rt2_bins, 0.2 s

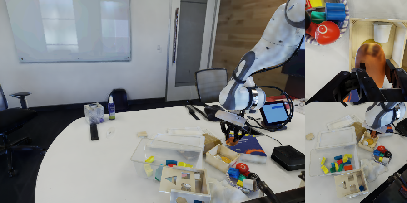R 522 -35 154, 0 -1 -100, 90 43 -1, 35. Camera -141 615 676, 89 -29 -36, -30 -95 3

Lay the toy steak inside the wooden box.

0 127 128 118 128 128 125 254
